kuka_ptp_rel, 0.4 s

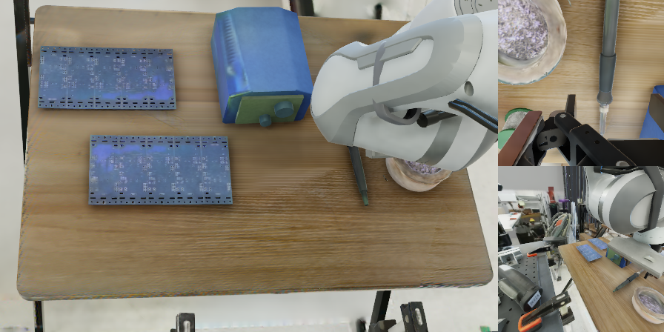R joints -17 46 6 -110 0 173 -19, 657 -106 60, 27 3 -96, -9 100 0, 74. Camera 151 217 859, 45 -17 -87, -6 -98 17

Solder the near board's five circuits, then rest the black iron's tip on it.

PTP_REL {A1 0.22, A2 3.32, A3 -0.26, A4 2.19, A5 -0.11, A6 0.99, A7 -0.14}
GRIP(35.6)
